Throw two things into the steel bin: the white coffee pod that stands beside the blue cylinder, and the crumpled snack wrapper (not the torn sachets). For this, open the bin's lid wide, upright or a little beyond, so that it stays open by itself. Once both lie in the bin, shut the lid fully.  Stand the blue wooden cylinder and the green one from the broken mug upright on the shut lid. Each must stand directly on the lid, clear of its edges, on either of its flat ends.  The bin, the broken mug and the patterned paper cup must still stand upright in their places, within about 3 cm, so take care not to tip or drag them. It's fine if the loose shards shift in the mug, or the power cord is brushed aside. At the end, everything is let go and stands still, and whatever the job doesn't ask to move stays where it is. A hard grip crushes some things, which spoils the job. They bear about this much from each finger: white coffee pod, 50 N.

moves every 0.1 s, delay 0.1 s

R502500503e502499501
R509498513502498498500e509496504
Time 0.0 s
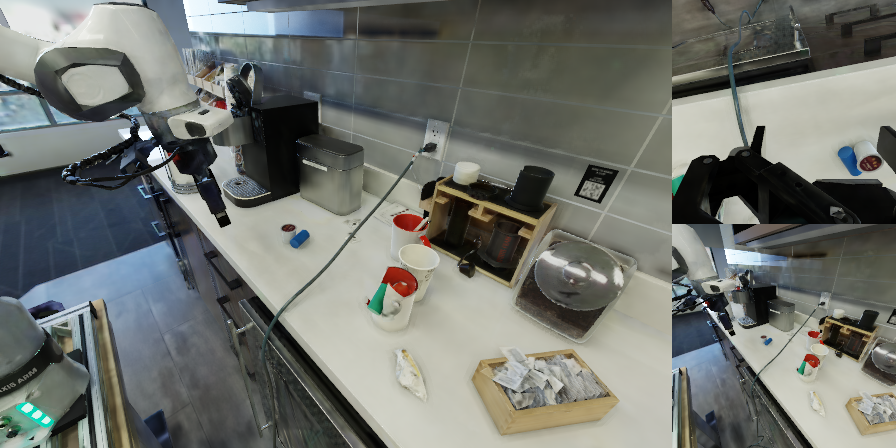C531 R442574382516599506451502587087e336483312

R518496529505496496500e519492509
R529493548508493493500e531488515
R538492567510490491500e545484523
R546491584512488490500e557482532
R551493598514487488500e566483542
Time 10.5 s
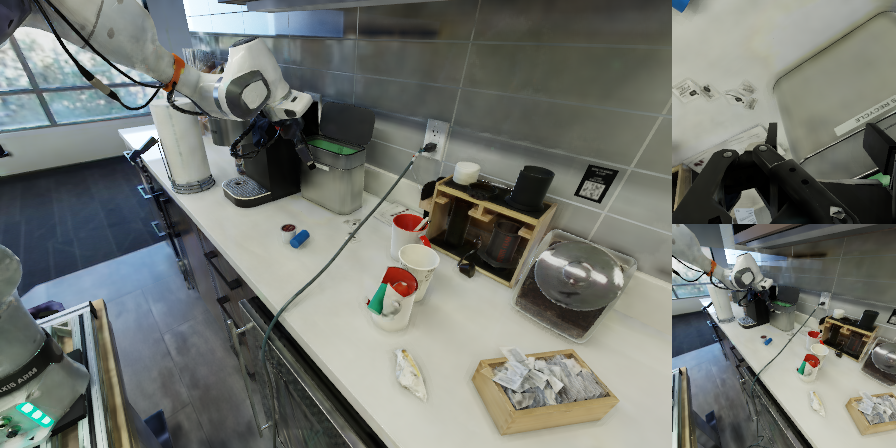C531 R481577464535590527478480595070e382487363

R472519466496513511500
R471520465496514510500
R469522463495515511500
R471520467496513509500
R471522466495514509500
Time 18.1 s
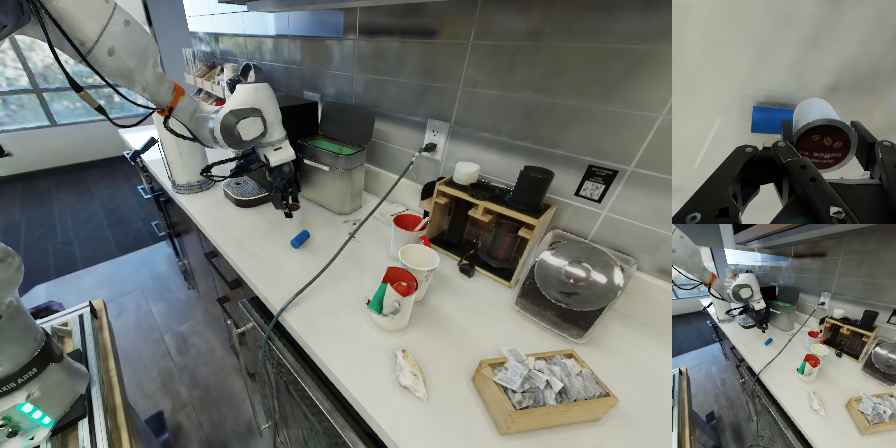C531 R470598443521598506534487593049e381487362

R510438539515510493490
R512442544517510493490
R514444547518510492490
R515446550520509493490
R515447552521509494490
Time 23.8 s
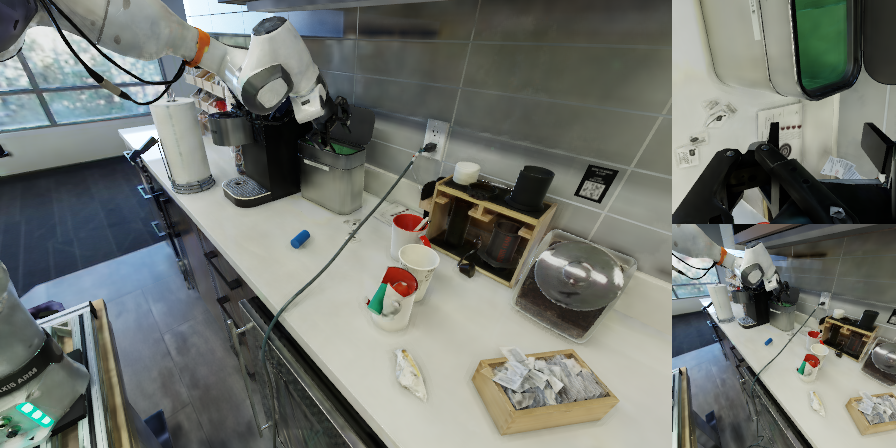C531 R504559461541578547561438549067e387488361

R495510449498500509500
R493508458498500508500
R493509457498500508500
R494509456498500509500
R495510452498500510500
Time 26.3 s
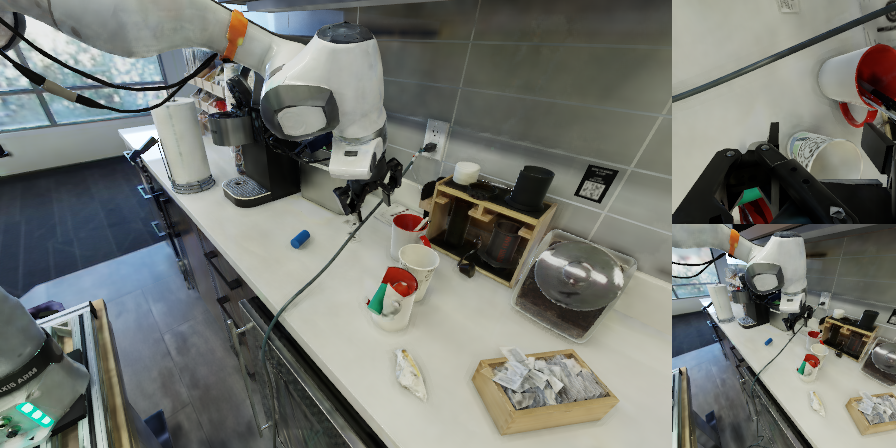C531 R521575390520593532587468538067e394486347

R505511468499500507500
R506512467499501507500
R507513465499501507500
R508515460498502508500
R506512468499501507500
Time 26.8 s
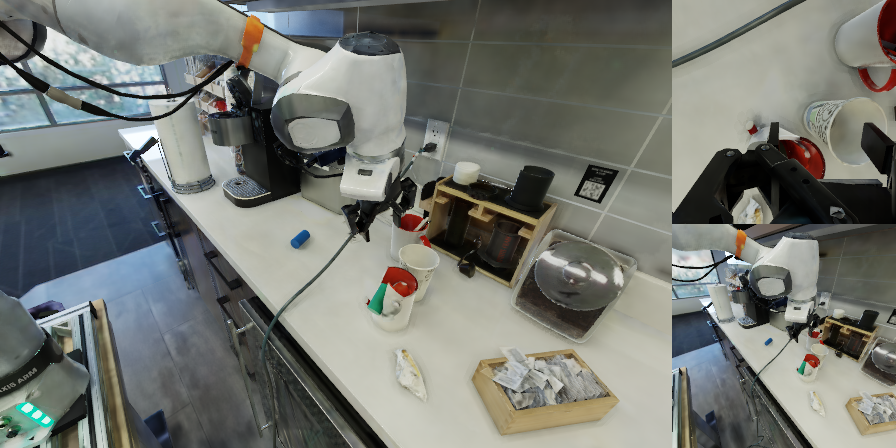C531 R524580376516595528590474535067e398488346

R506513467499501507500
R506514466499501508500
R507516461498501508500
R505513469499501507500
R506514467499501507500
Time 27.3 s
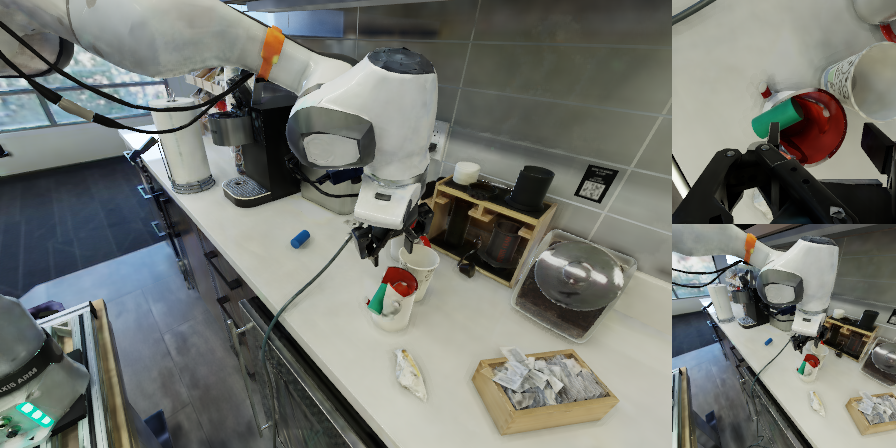C531 R528585362511596525593481532067e404491347

R506515466499501507500
R507517461499502508500
R505515468499501507500
R505517467499501507500
R505518467499502507500
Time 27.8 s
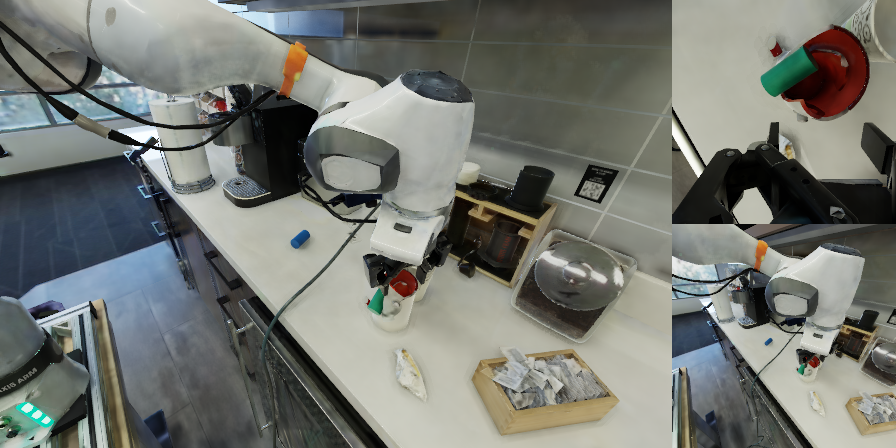C531 R530590349507597522595487528067e410495346

R506520463499502507500
R504516470499501506500
R504520469499501507500
R504522470500501507500
R504523470500502507500
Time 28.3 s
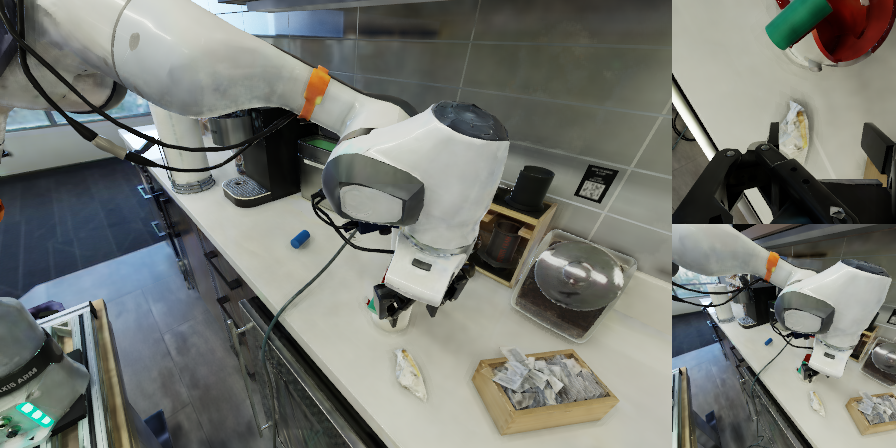C531 R533597337503598518597493524067e417500345

R504522471500501506500
R502522479500501505500
R501519487501500504500
R499517493501499504500
R499514496502499503500
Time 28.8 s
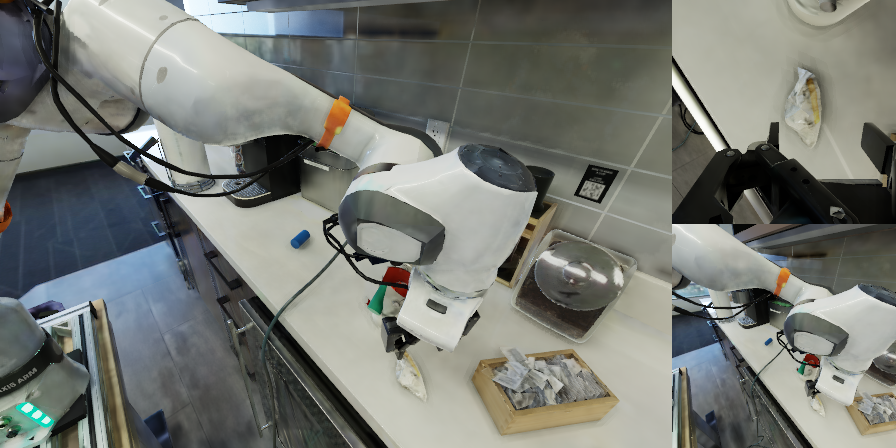C531 R534605329500599516598497522067e422506344

R499511496502499503500
R499510496502499503500
R499509495502499503500
R498509496503499502500
R498509497503499502500
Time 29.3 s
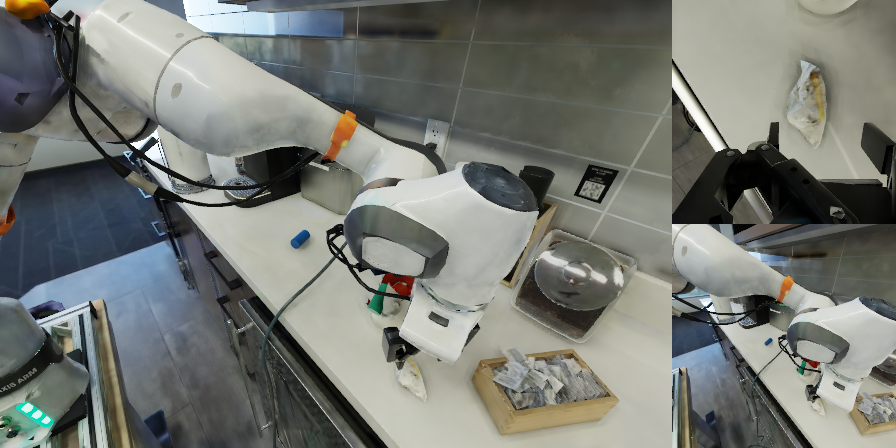C531 R535609327498599515598499521067e424508345

R498506498503499502500
R498504499503499502500
R499502500503499502500
R499501500503499501500
R498500500503499501500
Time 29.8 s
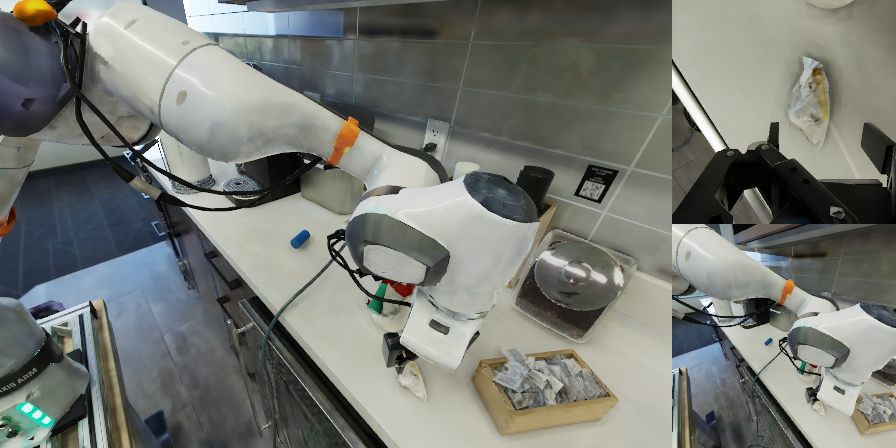C531 R535611327498599515598499521067e425509344

R498500500503499502500
R498500500503499502500
R498500500
R498500501
R499500501
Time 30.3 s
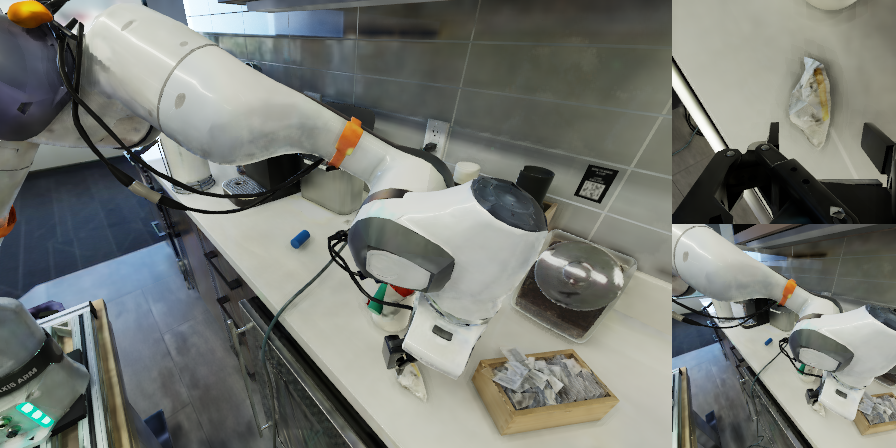C531 R534611326496598518598500522067e425509343

hold
hold
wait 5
R499509502499499500500
R498517505499497500500
R498517505499497499500
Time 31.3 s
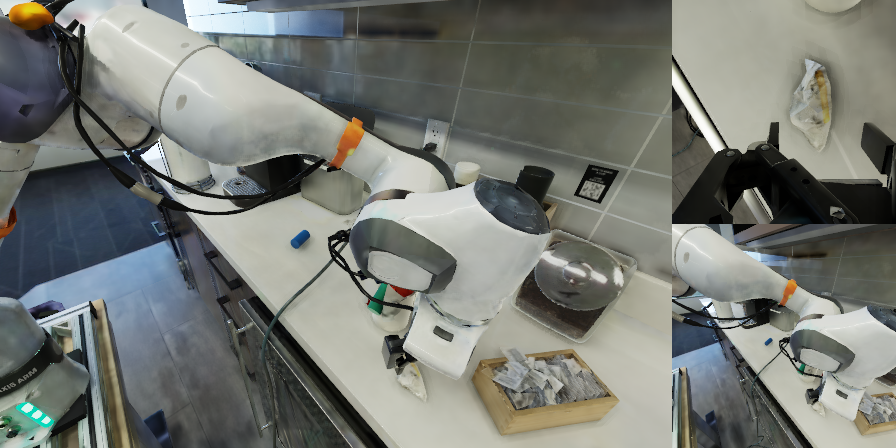C531 R534612327495598518597501523067e426510343

R498520506499497499500
R500519505499497498500
R501517504499497497500
R501515504499497497500
R500514503499497497500
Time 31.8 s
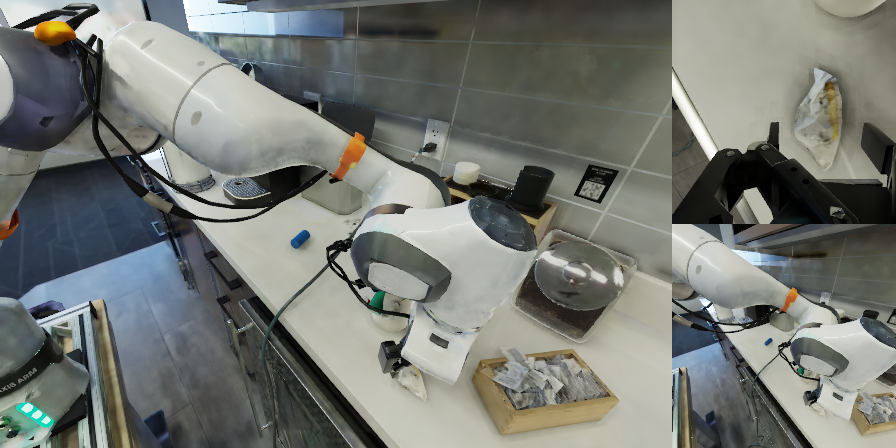C531 R533618329493598517596502527067e427512344

R500512503499498497500
R500512502500498497500
R500512502500498497500
R500512502500498497500
R500509501499499497500
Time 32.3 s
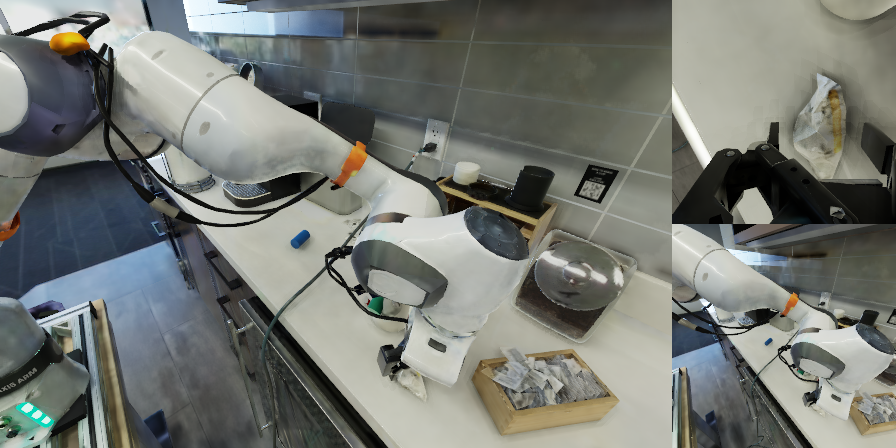C531 R533621331492598517595502530067e428514344

R500506500499500497500
R500504499
R500503499
R500503499499500497460
R499503499499500497460
